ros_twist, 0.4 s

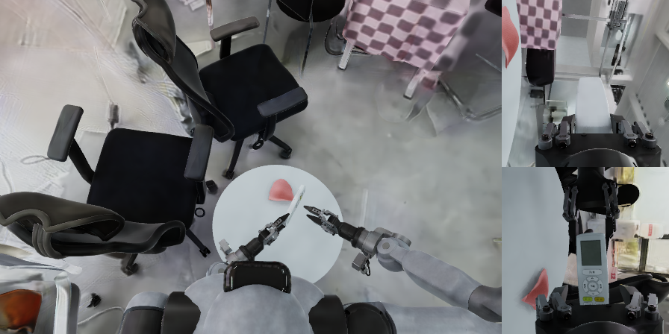R 362 -181 180, 54 79 -29, 10 28 96, 73. L 345 -115 161, 65 -74 13, -2 16 99, 49. Camera -4 9 1279, 43 0 -90, 1 -100 0

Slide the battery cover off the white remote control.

right_twist: {linear: {x: -0.003, y: -0.036, z: -0.027}, angular: {x: -0.45, y: 0.55, z: -0.28}}
right_gripper: {position: 0.074}
left_twist: {linear: {x: -0.009, y: -0.001, z: -0.095}, angular: {x: 0.83, y: -0.84, z: -0.26}}
left_gripper: {position: 0.034}
